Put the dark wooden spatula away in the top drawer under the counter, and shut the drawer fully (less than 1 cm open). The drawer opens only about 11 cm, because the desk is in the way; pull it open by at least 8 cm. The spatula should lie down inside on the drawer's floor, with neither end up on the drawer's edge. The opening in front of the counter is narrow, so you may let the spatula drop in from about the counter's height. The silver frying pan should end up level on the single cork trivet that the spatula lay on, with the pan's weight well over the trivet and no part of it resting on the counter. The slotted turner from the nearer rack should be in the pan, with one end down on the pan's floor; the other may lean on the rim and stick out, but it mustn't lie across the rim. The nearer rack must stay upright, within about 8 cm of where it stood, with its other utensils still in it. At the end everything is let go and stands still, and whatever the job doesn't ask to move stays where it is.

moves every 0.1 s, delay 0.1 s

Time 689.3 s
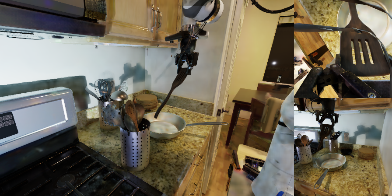C518 R548532431489599487461508592073e617453337

R514531513501505513490
R515532514501505513490
R514533515501506514490
R515538517500507515490
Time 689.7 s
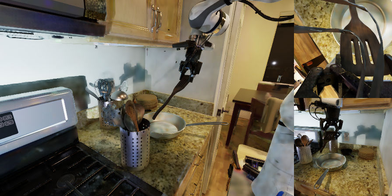C518 R552541435477596486465505593073e618454338

R514532515500506512490
R514535516500505511490
R513538517500505512490
R514542519500506513490
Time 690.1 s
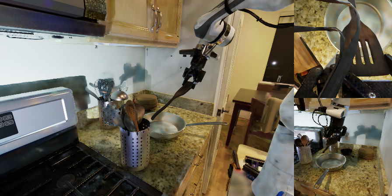C518 R557550439464592485469503595073e619454340

R513536516500505510490
R514539515500505510490
R512541514500504510490
R513546515499504512490
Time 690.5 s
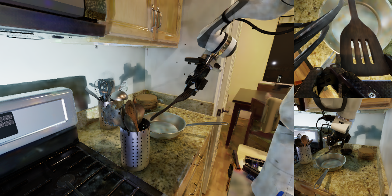C518 R560561443453587485472502596073e616454346

R512539512500504509490
R512543511499503508490
R511545509499503508490
R511547508499502509490
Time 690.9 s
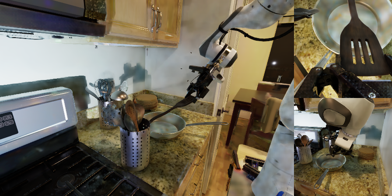C518 R563572445443581484474501597073e612455354

R511542507499502507490
R510538505498501507490
R508531504498501506490
R506526504498501506490
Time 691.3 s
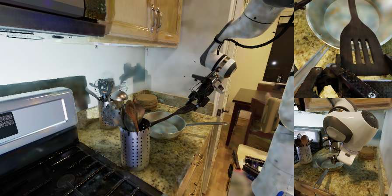C518 R565583446437576484475500597073e606457363

R506522504498501505490
R505519504498501505490
R505516504499501504490
R505514503499501504490
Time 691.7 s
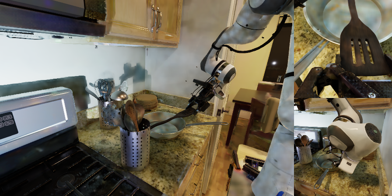C518 R566590447434573483475500597073e603460370

R505512502499501504490
R504511502499501504490
R504511502499501504490
R504509502499501503490
